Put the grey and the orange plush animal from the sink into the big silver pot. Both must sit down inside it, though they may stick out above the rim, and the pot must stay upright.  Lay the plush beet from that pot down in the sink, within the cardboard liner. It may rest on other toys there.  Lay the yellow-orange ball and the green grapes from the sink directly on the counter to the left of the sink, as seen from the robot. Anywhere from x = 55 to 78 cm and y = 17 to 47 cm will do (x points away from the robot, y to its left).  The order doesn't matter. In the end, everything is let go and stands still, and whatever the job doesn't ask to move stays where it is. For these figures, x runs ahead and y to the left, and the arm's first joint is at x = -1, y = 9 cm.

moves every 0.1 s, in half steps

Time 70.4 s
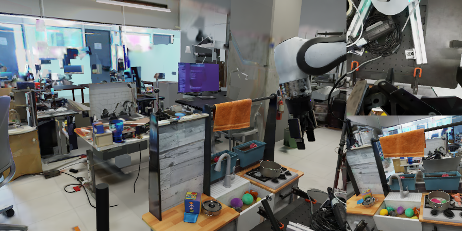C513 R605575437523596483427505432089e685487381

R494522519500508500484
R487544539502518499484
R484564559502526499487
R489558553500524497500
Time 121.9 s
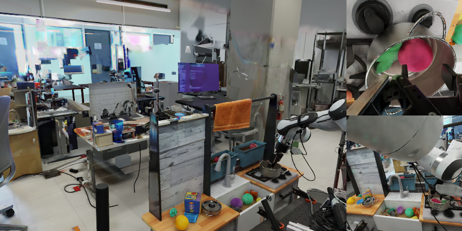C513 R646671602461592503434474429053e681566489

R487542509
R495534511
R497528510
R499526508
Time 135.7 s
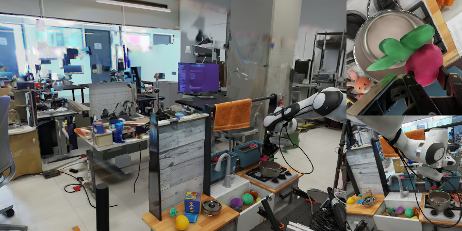C513 R638659609481597512403483486038e666551491

R448510385491444482490
R462514404494456485490
R463516413497458485490
R461516417499456486490
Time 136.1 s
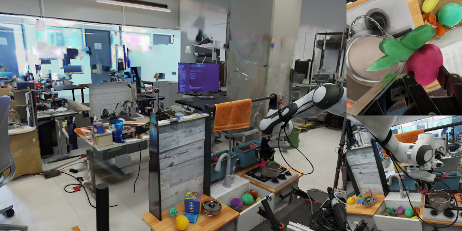C513 R630663597486599505407488466038e664545490

R464510424501460487490
R459512424502458486490
R456512420501456484490
R463510426502460486490
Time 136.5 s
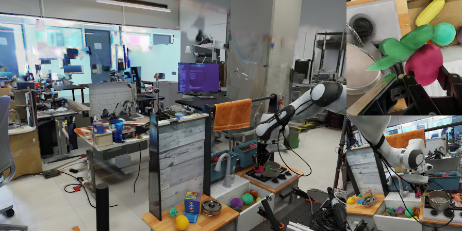C513 R623668588491600502414493449038e661542490

R462512424502458486490
R462512421501456484490
R471510430502460486490e468454486
R467510428502458486490
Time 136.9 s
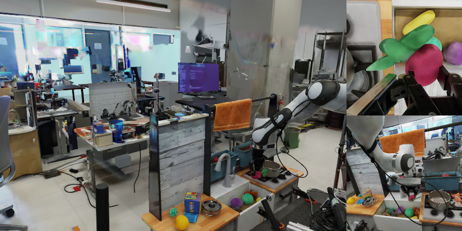C513 R615673579496600499425497434038e656540489

R466512426503456483490
R470508432504460485490
R465510429504458485490
R464512427502456486490
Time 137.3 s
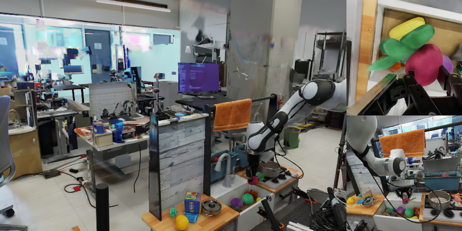C513 R608677570503600499438501421038e650539488

R472508434502458486490
R468512432502456486490
R465516432502452486490
R474508445502460489490
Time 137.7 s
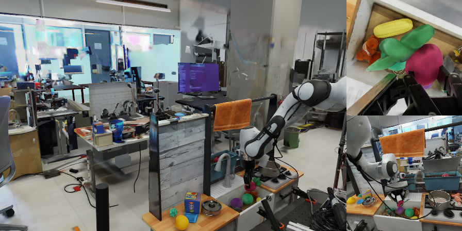C513 R601682561509600499455504411038e644539487

R472522448502456489490
R473536453502452486490
R481532464502460489490
R488554477501466492490
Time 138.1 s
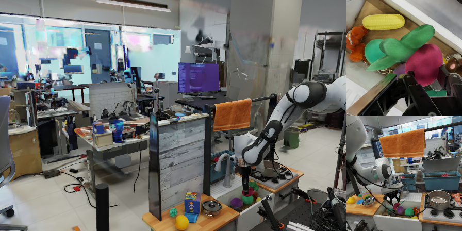C513 R597686554516599501472505404038e639541486

R493568490501470494490
R498570504502474496490
R497574510504482499490
R495568511504488499490
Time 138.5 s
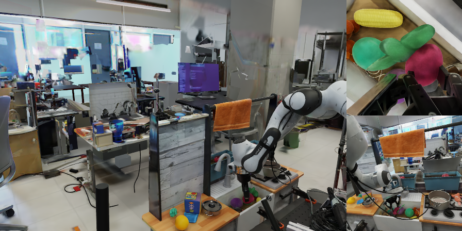C513 R598696553519598502481505402038e636548487

R493558510504490502490
R491548512504492502490
R491536512504492502490
R491528512504492502490
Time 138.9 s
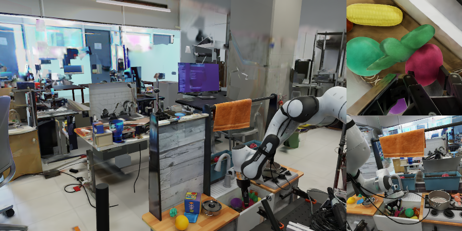C513 R598703553519598502481505402038e635555487

R492524509504492502490
R492522509504492502490
R492522506504492502490
R494522505504492502490
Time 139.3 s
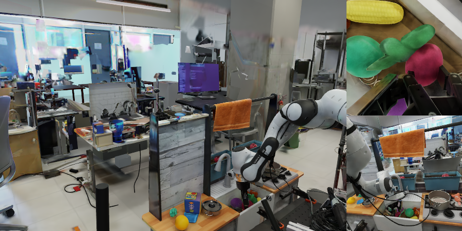C513 R598707553519598502482505402038e635558487

R494520505504494502490
R494514505504494502490
R494508505504494502490
R494504505504494502490
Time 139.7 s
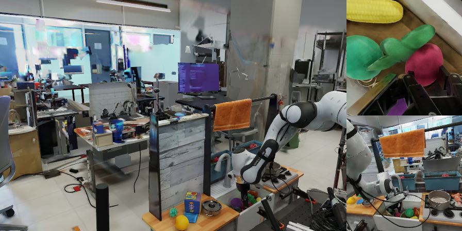C513 R598709553518598502482506402038e635560487

R494500505503494500490
R494500505503494500490
R495500504503494500490
R496500501503494500490
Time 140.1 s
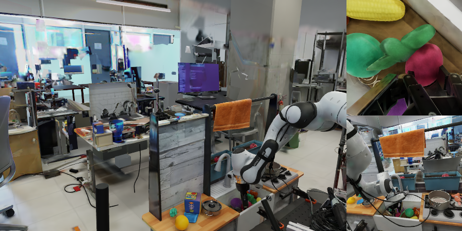C513 R597709554518598503483506402038e635560487

hold
hold
hold
hold
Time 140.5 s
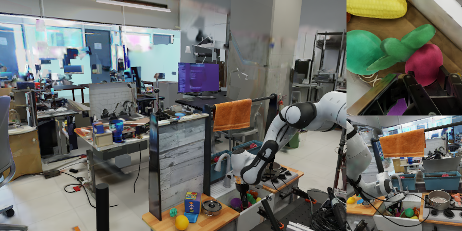C513 R597709554518598504485507401038e634560487

hold
R500498497498500501518
R500498497498500501518
R500498497498500501518
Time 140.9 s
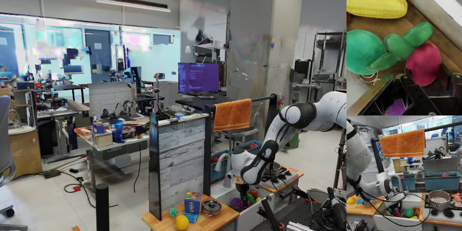C513 R597709554518598504485507401049e634560487

R500498497498500501511
hold
hold
hold
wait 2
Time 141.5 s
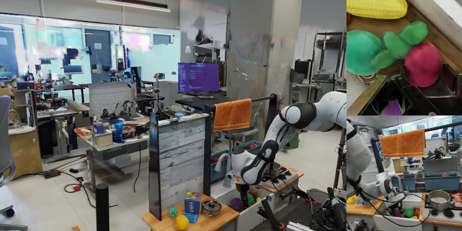C513 R597709554518598504485507401056e634560487

hold
hold
R498498497
R498460497
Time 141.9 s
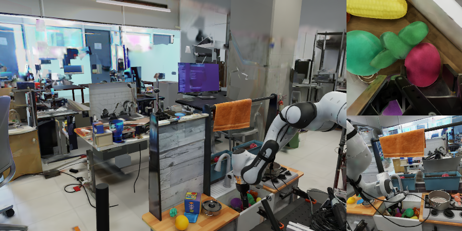C513 R597709554518598504485507401056e635559487

R499424498
R502394503510502507500
R509376506519502513500
R525400511529512513500
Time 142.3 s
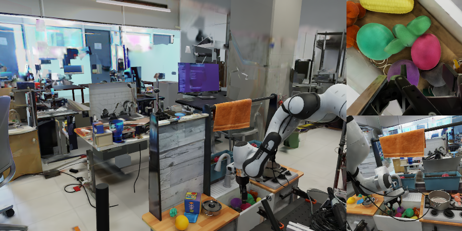C513 R594696557512599510485512402056e636550487

R542428514534524510500
R550460521536532508477
R547480530536536508477
R540488540539538509480
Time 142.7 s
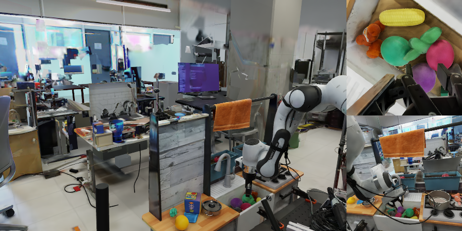C513 R602690561507596525470526408037e635541484

R534490550539538509490
R532490554526536495500
R526494555511536485500
R520498557499534476500
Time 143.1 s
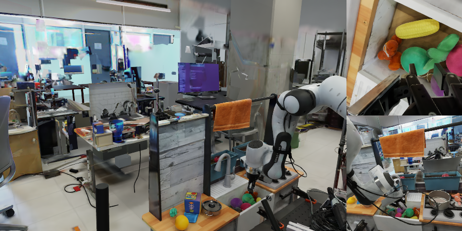C513 R609688566515593533455536418032e628541482

R519500560494534475500
R511504556493528478500
R505510544494518485500
R504516536495514486500
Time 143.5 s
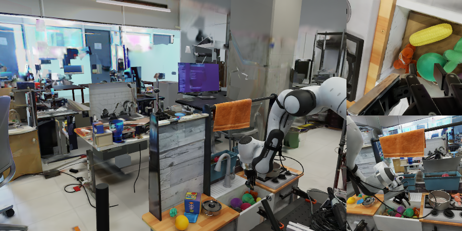C513 R612686572528592528448539424032e628543483

R505518534493512488500
R504516532493512488500
R501514532495512489500
R499512533495512489500
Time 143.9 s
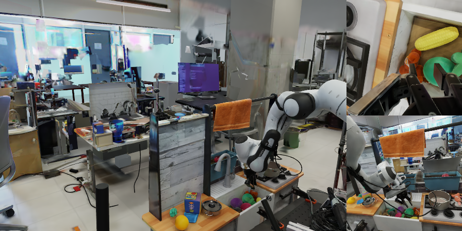C513 R614687574534591523446539426032e629546483

R501512532495512489500
R497512527496510491500
R494514522498506494500
R489514515498504497500
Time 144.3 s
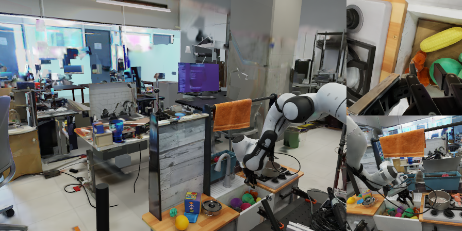C513 R616687576538590520444540427032e629550484

R488514511
R490510510
R490508510
R488506511
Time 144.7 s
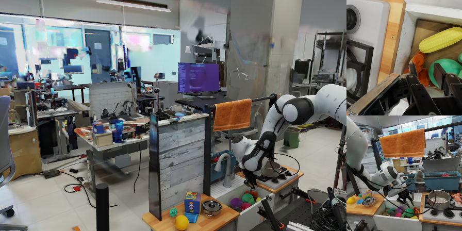C513 R615688576539590519444540427032e628552484

R489502513
R493500510
R498498507
R500496503
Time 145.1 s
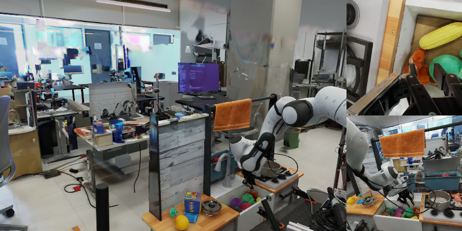C513 R614689578539590519444540427032e628554484

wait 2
R502498496
R502498496
R502498496
R502498496
R502498496
R502498496
R502498496
R512524503
R522546509500502500500
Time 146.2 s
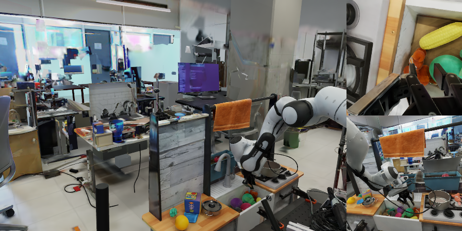C513 R615689578539590519444540427032e628555484

R528562514
R527566523
R520558527
R511550529
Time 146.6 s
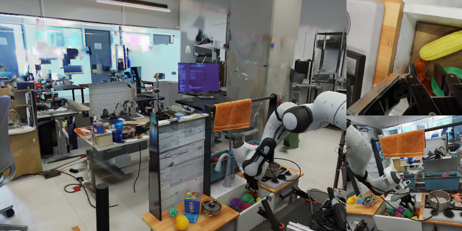C513 R619697577540590516443539428032e630560485

R507540530
R503534528
R502530526
R503528525
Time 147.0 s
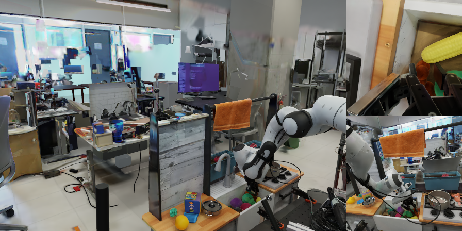C513 R621701578540590517443539428032e631565485

R505528524
R504526522
R504526522
R501520519
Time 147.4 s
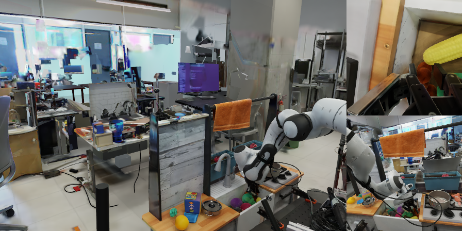C513 R622704579540590517443539428032e632568485

R499516518
R497510517
R497508517
R499508516
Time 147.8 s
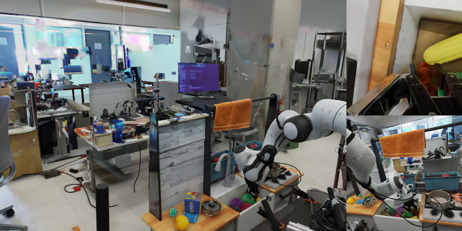C513 R622704580540590517443539428032e632570485

R498508514
R498508511
R499506508
R499504506
